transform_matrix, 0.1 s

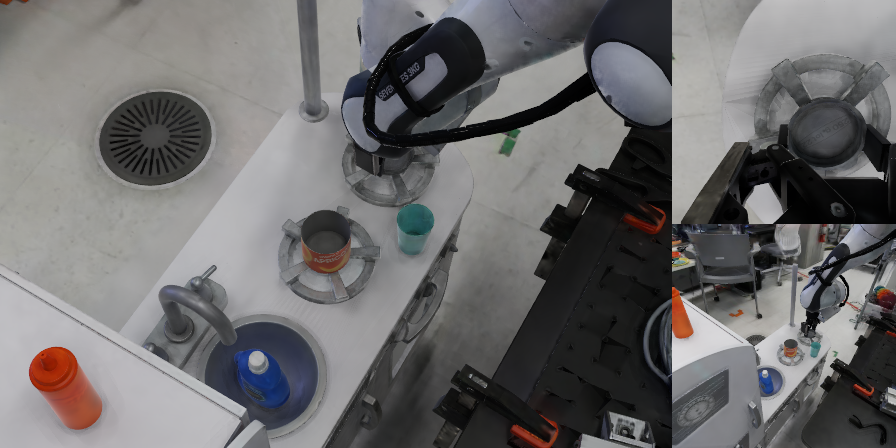R 620 -173 38, -1 0 -100, 1 100 0, 65. Camera 298 439 1103, 26 -39 -88, -83 -56 0
matrix: -1.000 0.006 -0.011 0.620 0.006 1.000 0.002 -0.173 0.011 0.002 -1.000 0.038; gripper: 0.065

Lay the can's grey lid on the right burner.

matrix: -1.000 0.006 -0.011 0.619 0.006 1.000 0.002 -0.173 0.011 0.002 -1.000 0.036; gripper: 0.088
